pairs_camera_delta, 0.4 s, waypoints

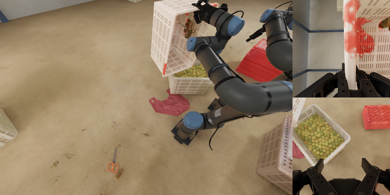R 868 -496 992, -38 24 89, 69 -57 45, 88. L 294 -562 722, -47 -72 51, -1 58 81, 19. Camera 1096, 0 -60 -80

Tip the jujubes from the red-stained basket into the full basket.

R: position x=+0 y=-1 z=+0 | L: position x=-100 y=+22 z=-4 rotation rx=-10.1 ry=-4.7 rz=-19.0 grip=-19
